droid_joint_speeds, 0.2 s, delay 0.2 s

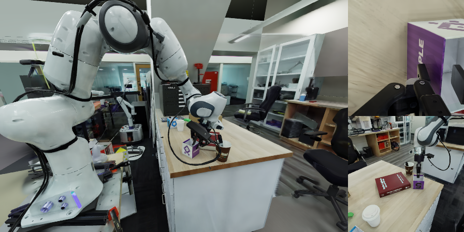R joints -20 30 21 -114 14 134 -34, 569 67 75, -14 34 -93, -35 86 37, 29. Camera 214 -476 455, 35 89 -28, 93 -37 -2

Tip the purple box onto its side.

[0.00, 0.00, 0.00, 0.00, 0.00, -0.01, 0.00, 0.91]
